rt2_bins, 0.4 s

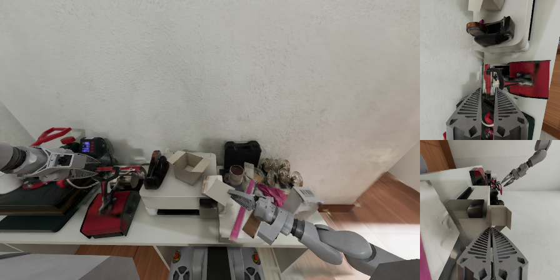R 236 -59 191, 56 83 -4, 2 3 100, 1. L 268 527 313, 64 5 -77, -77 -5 -64, 36. Base. Camera -115 25 703, 84 2 -54, 1 -100 -1

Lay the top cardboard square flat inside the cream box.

0 141 121 168 133 146 139 255 128 128 128 128 128 128 176 128 128 128
